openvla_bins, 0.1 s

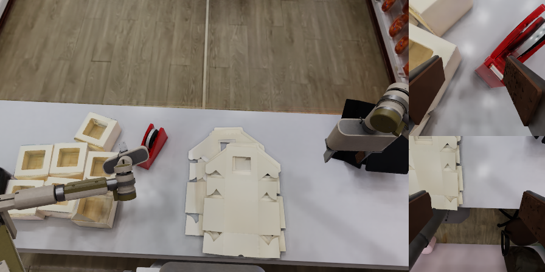R 392 60 940, -2 49 87, 100 2 1, 84. L -284 69 1239, -18 -8 98, 92 -36 14, 57. Camera 1284, 2 -47 -88

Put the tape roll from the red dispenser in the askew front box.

128 128 128 128 128 128 255 134 123 134 130 138 147 169
